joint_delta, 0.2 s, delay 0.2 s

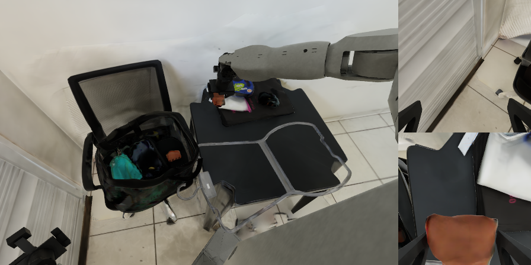R joints -35 -74 60 85 -139 -28 -52, 526 -561 153, 16 -8 -98, -66 -75 -5, 67. L joints -6 9 -1 -98 0 41 1, 589 282 112, 77 6 -64, -4 -99 -14, 89. Torso joints -240. Base. Head -49 57. Camera 186 -6 838, 34 -42 -84, -76 -65 1

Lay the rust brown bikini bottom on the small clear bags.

R535518451432500461485459
